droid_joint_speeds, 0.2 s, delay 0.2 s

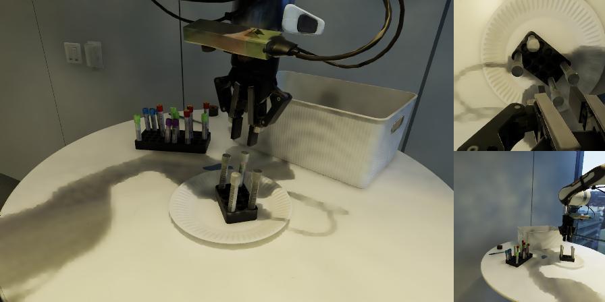R joints -6 -17 -19 -129 -3 110 -8, 404 -199 141, -3 7 -100, 27 96 6, 30. Camera -57 -355 346, 83 34 -44, 39 -92 3

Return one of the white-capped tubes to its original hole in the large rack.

[0.00, 0.06, 0.00, 0.01, 0.03, 0.05, 0.02, 0.65]
